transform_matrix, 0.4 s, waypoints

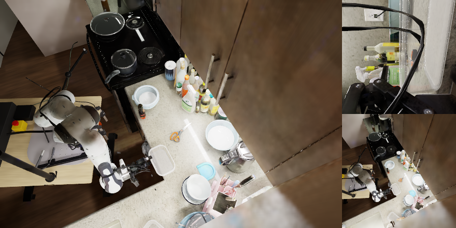R 542 -257 34, 92 39 0, 1 -2 -100, 89. Camera 629 -678 1432, 3 47 -88, 100 -7 0
matrix: 0.391 0.010 0.920 0.542 -0.920 -0.016 0.391 -0.257 0.019 -1.000 0.002 0.034; gripper: 0.089

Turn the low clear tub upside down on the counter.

matrix: 0.404 -0.002 0.915 0.547 -0.915 -0.001 0.404 -0.259 0.001 -1.000 -0.002 0.030; gripper: 0.067
